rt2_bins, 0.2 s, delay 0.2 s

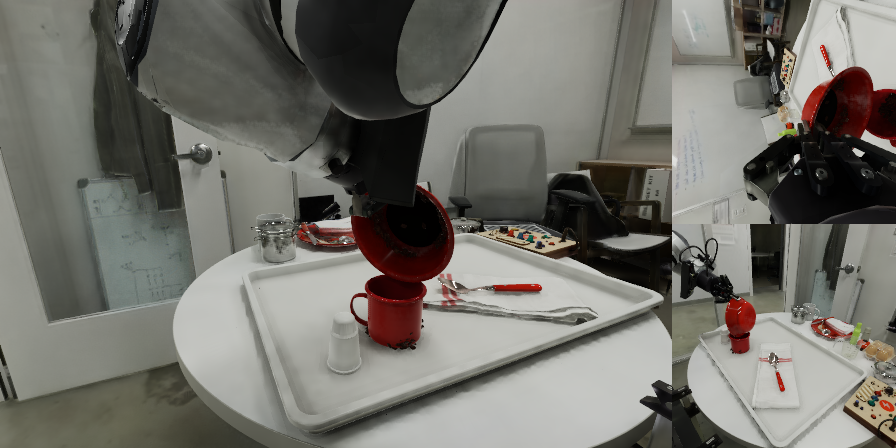R 481 197 241, 37 -85 -38, -15 35 -92, 7. Camera 124 483 300, 86 -45 -25, -47 -88 -3

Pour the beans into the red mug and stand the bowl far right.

0 128 128 128 128 128 128 255
